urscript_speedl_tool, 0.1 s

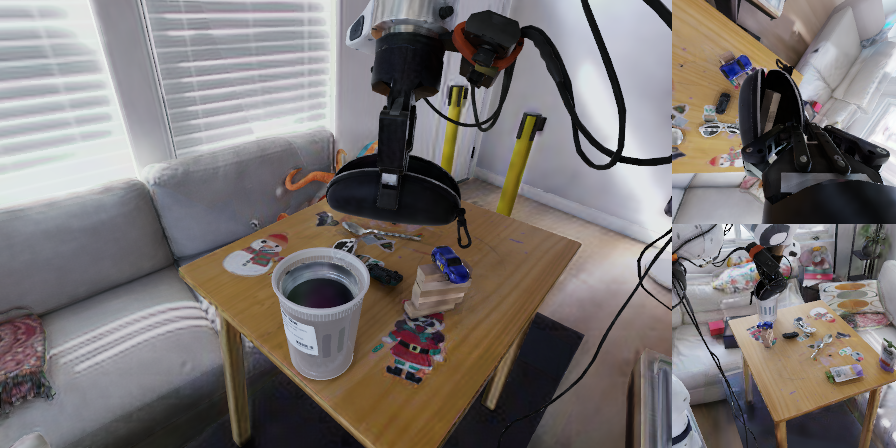R 62 197 379, -11 90 -41, -24 -43 -87, 12. Camera 430, 0 52 85, 100 -1 0

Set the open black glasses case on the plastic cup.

speedl(in_tool([-0.036, 0.058, 0.032, 0.00, -0.06, 0.01]), a=5)
rq_move(255)
